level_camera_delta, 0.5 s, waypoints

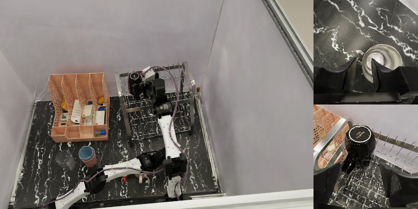R -74 991 807, -55 22 81, 82 -2 57, 89. L 88 1347 566, 60 60 53, 68 -5 -73, 31. Camera 1419, 0 82 57, 100 0 0

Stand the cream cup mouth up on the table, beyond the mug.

R500500500500500500500 L501474502504500494503
